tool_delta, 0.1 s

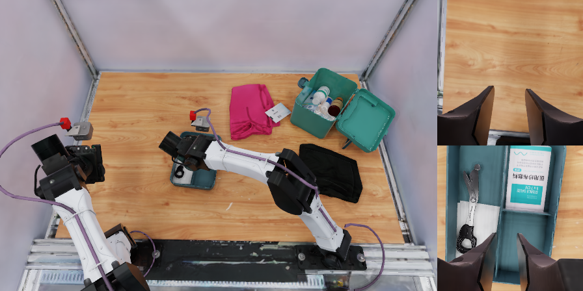R -78 898 471, 1 76 65, 100 4 -6, 23. L -362 782 375, -6 73 68, 100 2 6, 37. Camera 979, -1 87 50, 100 1 0

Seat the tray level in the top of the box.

R500497503494503501499 L510507494496504503501
